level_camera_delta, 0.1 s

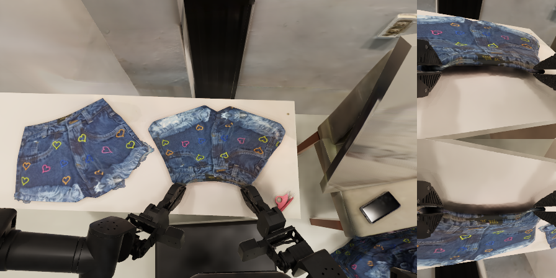R 124 877 62, -38 61 69, 3 -74 67, 9. L -92 876 68, 41 61 68, -1 75 -66, 9. Camera 913, 0 97 26, 100 0 0

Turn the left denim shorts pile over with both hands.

R500500499500500500498 L500501499499500500498
